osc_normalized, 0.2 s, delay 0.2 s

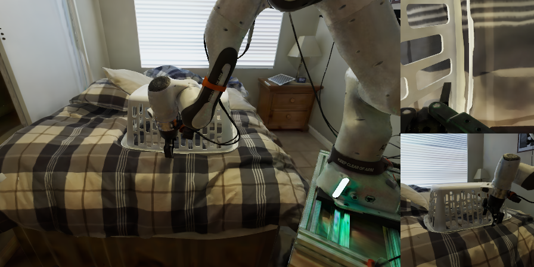R 606 103 103, 21 -37 -91, -46 78 -42, 83. Camera 94 671 566, 49 -74 -46, -83 -56 2

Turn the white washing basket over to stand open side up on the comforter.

[0.024, -0.086, -0.091, 0.003, -0.001, -0.004, -1.00]
